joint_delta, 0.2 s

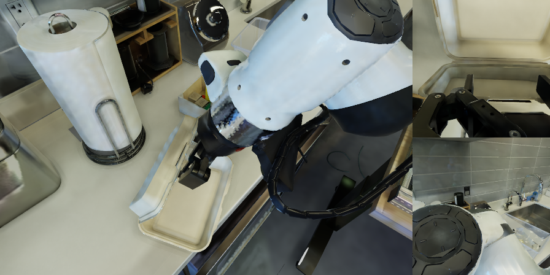R joints 33 27 22 -106 -48 144 67, 458 558 166, 44 13 -89, -34 94 -3, 76. Camera 284 728 555, 38 -46 -80, -78 -63 0

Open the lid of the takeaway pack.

R470603547687633372332499
